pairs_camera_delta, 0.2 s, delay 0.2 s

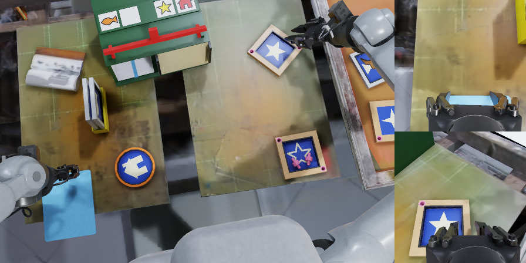R 276 -285 1214, -44 -16 88, 64 -75 18, 33. L -376 114 1151, -3 2 100, 99 -15 3, 77. Camera 1153, 0 -24 -97

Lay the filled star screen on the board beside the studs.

R: position x=-3 y=+2 z=+16 rotation rx=-0.1 ry=+0.1 rz=-0.1 grip=-1 | L: position x=+1 y=+2 z=+1 rotation rx=-0.2 ry=+0.2 rz=+0.0 grip=-1
